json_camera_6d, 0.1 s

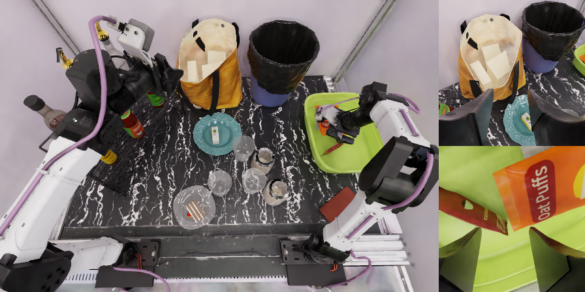R 469 -49 789, -10 20 98, 33 -92 22, 59. L -120 -196 511, 51 -73 45, 86 45 -25, 45. Camera 780, -2 -43 -90
{"right": {"position": [0.469, -0.049, 0.789], "rotation": [-0.938, -0.347, -0.021, 0.334, -0.917, 0.219], "gripper": 0.059}, "left": {"position": [-0.120, -0.196, 0.511], "rotation": [0.026, -0.514, -0.857, 0.857, 0.453, -0.246], "gripper": 0.045}}

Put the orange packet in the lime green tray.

{"right": {"position": [0.480, -0.050, 0.785], "rotation": [-0.943, -0.331, 0.017, 0.328, -0.923, 0.204], "gripper": 0.060}, "left": {"position": [-0.120, -0.196, 0.511], "rotation": [0.026, -0.515, -0.857, 0.856, 0.454, -0.247], "gripper": 0.045}}
